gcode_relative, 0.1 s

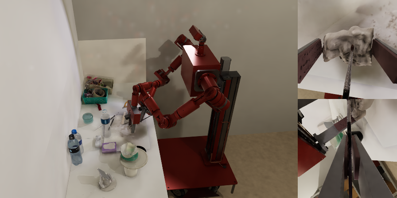R 406 154 129, 42 83 -35, -51 -11 -86, 4. L 468 174 82, 13 3 -99, 20 -98 0, 68. Camera 500 1558 1260, -9 -82 -56, -99 11 0

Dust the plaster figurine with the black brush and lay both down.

T1 G91 G1 X-0.8 Y-4.1 Z0.0 A0.0 B0.0 C0.0 S0.0
T2 G91 G1 X0.0 Y0.0 Z0.0 A0.0 B0.0 C0.0 S26.6
